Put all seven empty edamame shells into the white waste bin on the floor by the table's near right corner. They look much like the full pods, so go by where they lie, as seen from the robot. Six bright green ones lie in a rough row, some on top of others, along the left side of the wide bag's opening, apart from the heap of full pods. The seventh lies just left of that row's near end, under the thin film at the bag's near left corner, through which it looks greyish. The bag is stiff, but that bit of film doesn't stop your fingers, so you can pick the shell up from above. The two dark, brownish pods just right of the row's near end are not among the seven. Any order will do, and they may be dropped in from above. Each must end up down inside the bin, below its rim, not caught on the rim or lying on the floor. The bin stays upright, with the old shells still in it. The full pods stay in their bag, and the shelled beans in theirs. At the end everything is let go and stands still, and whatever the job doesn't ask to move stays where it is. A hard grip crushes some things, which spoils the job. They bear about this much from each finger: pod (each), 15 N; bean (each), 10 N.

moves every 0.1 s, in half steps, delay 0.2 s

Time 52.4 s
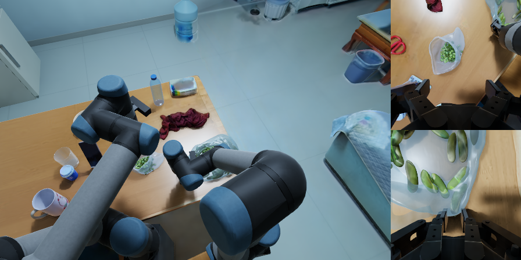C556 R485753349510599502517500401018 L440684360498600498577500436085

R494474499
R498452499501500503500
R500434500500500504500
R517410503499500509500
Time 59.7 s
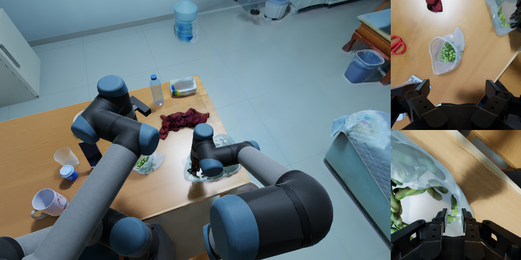C556 R499745352490599486444483419023 L440684360498600498577500436085

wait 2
R500504500
R499512497
R499528495
R496544491
R496546491
R496544491
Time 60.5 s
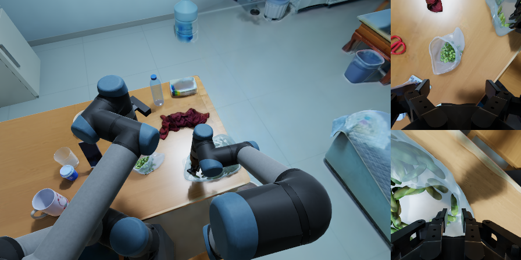C556 R499746352490599486444483419023 L440684360498600498577500436085

R498532492
R500520493
R501512494
R501508494
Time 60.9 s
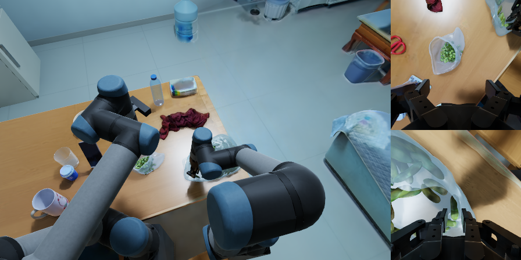C556 R498751352490599487444483419023 L440684360498600498577500436085

R500504496
R500504496
R502502497
hold
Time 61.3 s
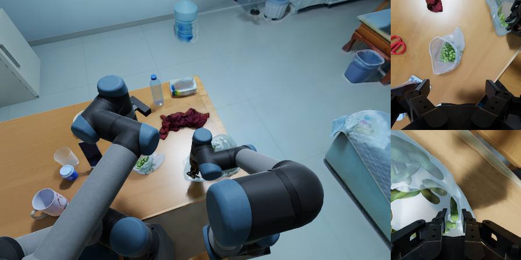C556 R498752351490599486444483419023 L440684360498600498577500436085

hold
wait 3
R500500500500500500491
R500500500500502500491
R499500502500500500491
